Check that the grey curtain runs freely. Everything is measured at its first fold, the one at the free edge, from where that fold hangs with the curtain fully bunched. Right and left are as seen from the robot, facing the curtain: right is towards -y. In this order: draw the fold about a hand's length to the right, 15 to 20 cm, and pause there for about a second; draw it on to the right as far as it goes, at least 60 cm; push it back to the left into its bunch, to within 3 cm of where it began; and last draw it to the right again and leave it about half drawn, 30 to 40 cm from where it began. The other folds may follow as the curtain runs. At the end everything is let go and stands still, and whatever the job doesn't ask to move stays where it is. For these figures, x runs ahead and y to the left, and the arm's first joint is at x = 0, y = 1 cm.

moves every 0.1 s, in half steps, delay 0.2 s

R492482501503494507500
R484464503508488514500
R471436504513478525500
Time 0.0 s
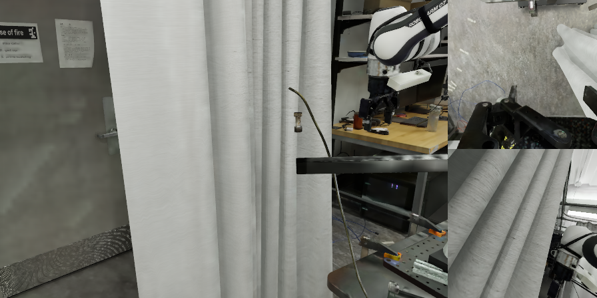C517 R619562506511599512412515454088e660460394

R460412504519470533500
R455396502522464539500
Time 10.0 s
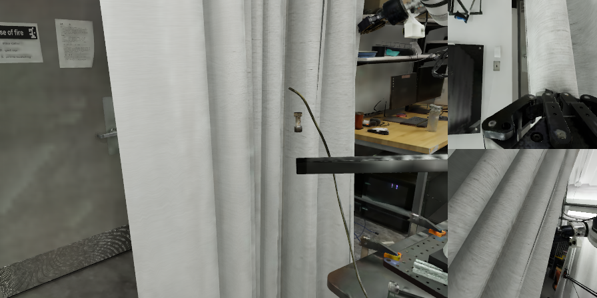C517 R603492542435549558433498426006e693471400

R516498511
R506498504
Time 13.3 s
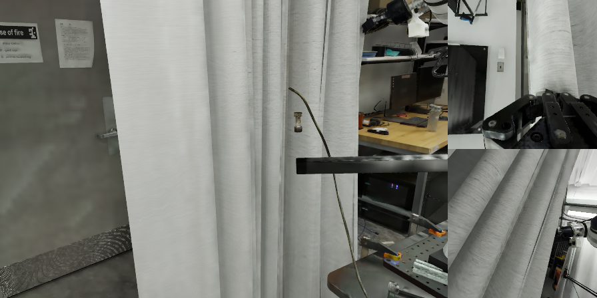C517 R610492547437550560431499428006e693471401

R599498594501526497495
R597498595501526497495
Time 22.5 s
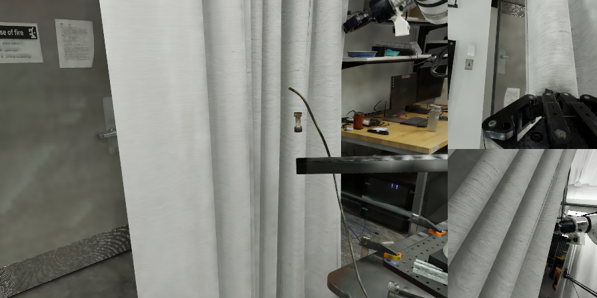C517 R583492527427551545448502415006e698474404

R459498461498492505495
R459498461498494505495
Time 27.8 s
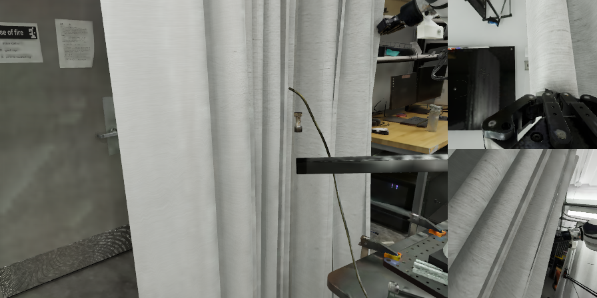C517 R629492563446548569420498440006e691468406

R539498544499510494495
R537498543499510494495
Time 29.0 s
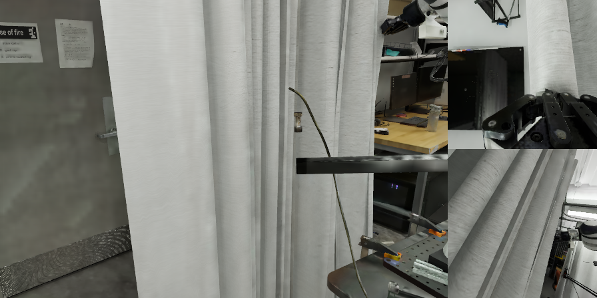C517 R636492569451549572417499444006e689467410

hold
hold
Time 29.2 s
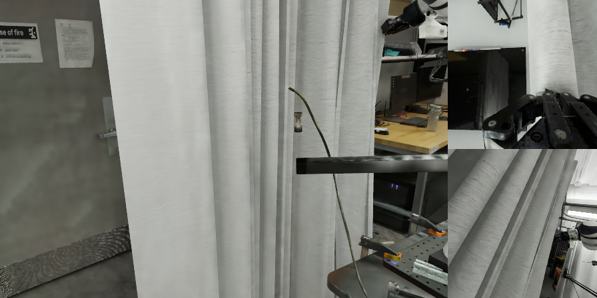C517 R636492570452549572417500444006e689466410

R498498496
R498498495
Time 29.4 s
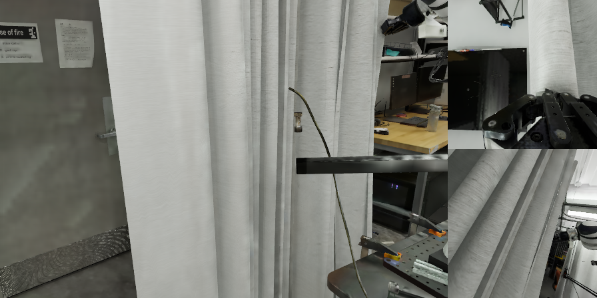C517 R637492571452550572417501445006e689466411

R498498495
R498498495
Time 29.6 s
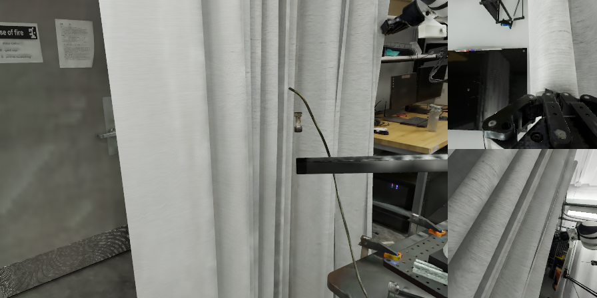C517 R637492571452550572417501445006e689466411

R498498495
R498498495
R498498495
R498498495
R498498495500500500521
R498498495500500500521
R498498495500500500520
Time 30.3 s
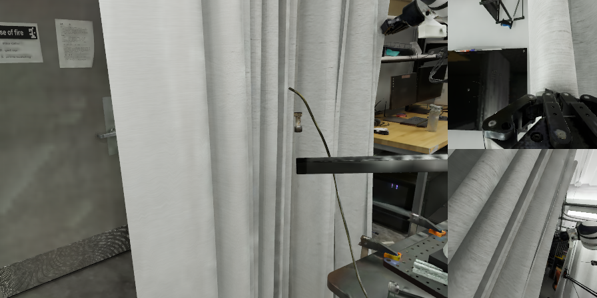C517 R637492571452550572417500445006e689466411

R499518494497498497510
R500534496494498496500
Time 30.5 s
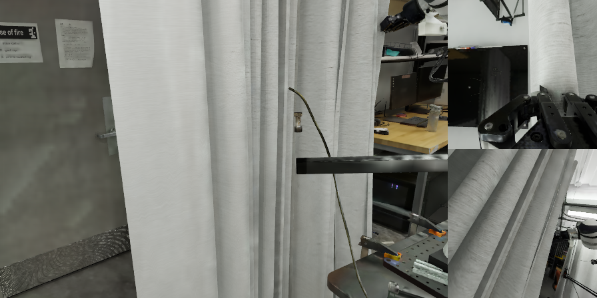C517 R636488571452548573416500445022e689466411

R498536496494498496500
R501532497494500496500
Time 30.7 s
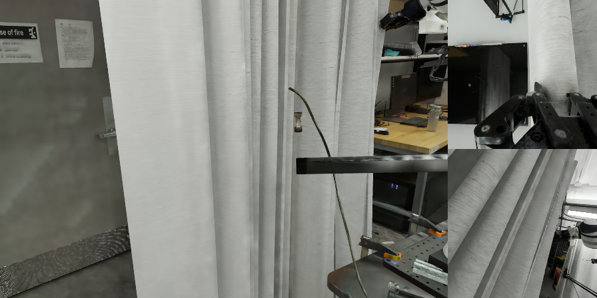C517 R636487570452547574416500445027e689466410

R502524499
R503514501
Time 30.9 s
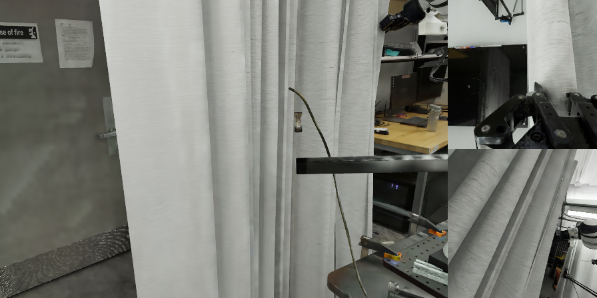C517 R636490570452549573416499445027e689466410

R503504501
hold
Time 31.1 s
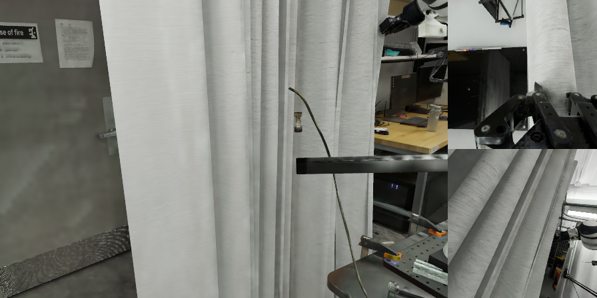C517 R636492570452550573416500445027e689466410

R502496499500498500522
R503494497502498499522
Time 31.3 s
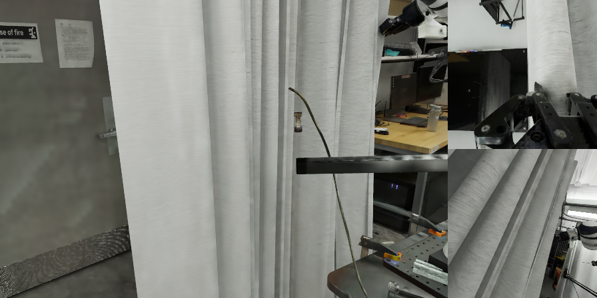C517 R636492570453550572416500445027e688466410

R514480478502498499540
R526468460502498499531
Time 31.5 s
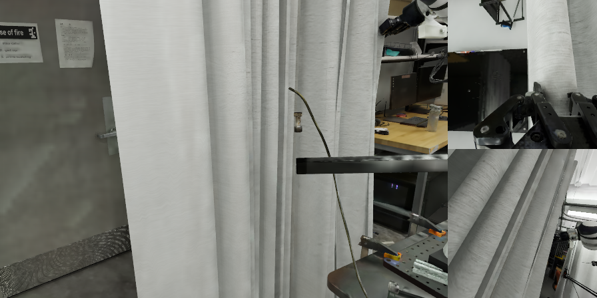C517 R636492570453550572416500445035e688466410

R539456439501498502539
R545448425502498504529
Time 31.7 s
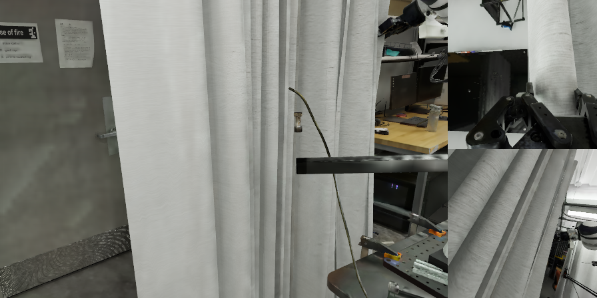C517 R637492569453551572416500445054e688466409

R543450424502498504519
R529462437502498504510
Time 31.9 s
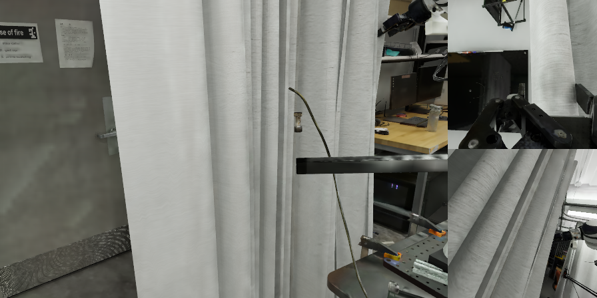C517 R642488565454551572416501445079e689468404

R522472446
R515478456
